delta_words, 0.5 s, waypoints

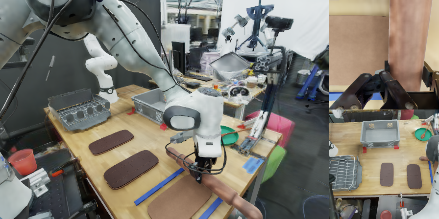R 123 499 444, 1 100 1, 77 -1 63, 50. Camera 546, -2 43 90, 100 5 0

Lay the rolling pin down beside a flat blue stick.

R left 7 up 7 tipaway 0 close 39
